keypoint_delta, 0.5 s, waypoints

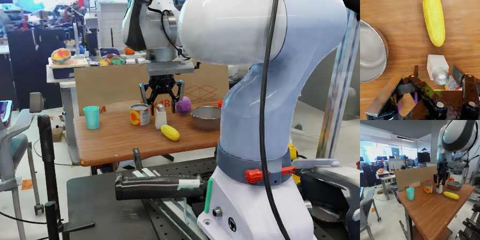R -54 387 1059, 1 100 0, -96 1 -27, 64. Camera 440, 0 37 93, 100 0 0

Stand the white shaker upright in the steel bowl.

R495515501501502494489498502
